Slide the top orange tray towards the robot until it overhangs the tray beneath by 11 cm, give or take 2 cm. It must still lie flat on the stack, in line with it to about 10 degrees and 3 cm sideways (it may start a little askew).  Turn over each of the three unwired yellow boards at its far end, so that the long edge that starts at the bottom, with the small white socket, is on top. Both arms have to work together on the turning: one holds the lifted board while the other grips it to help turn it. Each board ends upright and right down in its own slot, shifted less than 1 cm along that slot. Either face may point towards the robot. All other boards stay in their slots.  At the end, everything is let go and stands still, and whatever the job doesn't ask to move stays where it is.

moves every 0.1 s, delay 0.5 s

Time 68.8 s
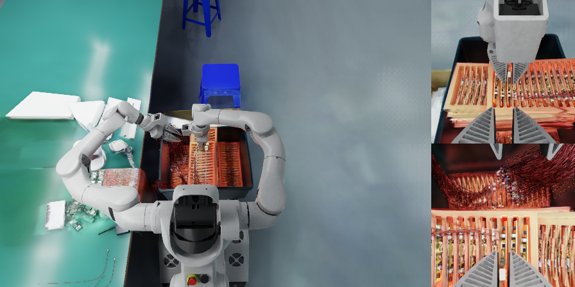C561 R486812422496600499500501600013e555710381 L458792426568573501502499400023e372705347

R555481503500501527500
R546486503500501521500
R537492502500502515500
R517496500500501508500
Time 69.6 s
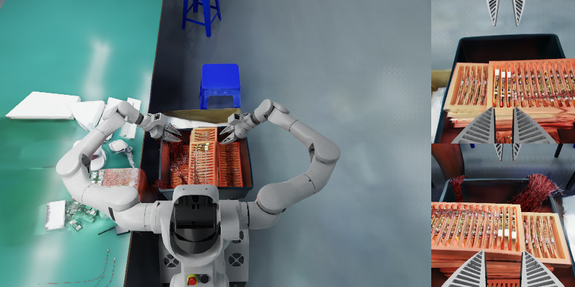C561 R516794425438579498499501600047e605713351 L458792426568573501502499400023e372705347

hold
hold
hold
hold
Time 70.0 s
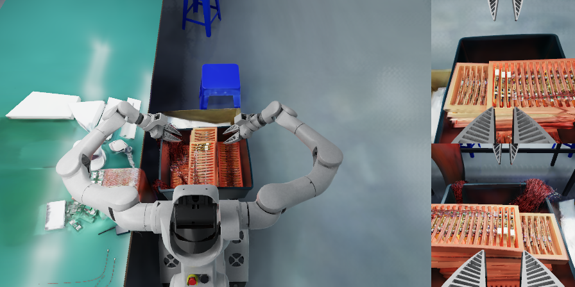C561 R519793425435576499500501600047e607714348 L458792426568573501502499400023e372705347

hold
hold
hold
hold
hold
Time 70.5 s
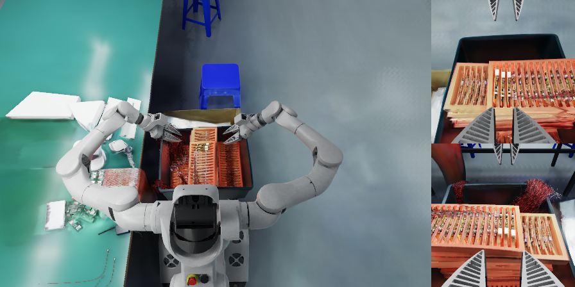C561 R519793425435576499499501600047e607714348 L458792426568573501502499400023e372705347

hold
hold
hold
hold
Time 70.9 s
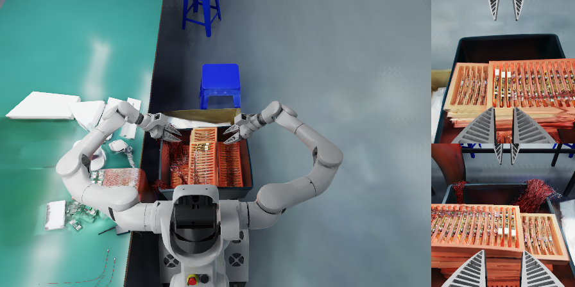C561 R519793425435576499499501600047e607714348 L458792426568573501502499400023e372705347

hold
hold
hold
hold
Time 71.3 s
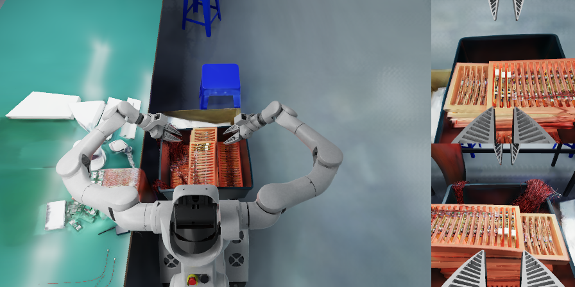C561 R519793425435576499499501600047e607714348 L458792426568573501502499400023e372705347

done
